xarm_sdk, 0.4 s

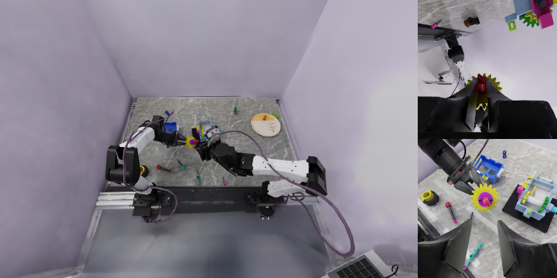R 193 39 242, 72 64 -25, 64 -76 -11, 43. L 256 111 175, 2 -84 -54, 93 -18 32, 13. Camera -196 22 937, 53 -3 -85, -2 -100 2
right.set_servo_cartesian([192.9, 38.8, 242.5, -157.0, -74.2, 18.0])
right.set_gripper_position(421)
left.set_servo_cartesian([256.0, 110.8, 174.7, 149.7, 51.0, 54.6])
left.set_gripper_position(132)

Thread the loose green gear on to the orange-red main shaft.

right.set_servo_cartesian([236.5, -9.1, 229.0, -165.0, -71.3, 17.2])
right.set_gripper_position(420)
left.set_servo_cartesian([279.5, 79.5, 203.1, 167.4, 60.1, 70.6])
left.set_gripper_position(0)
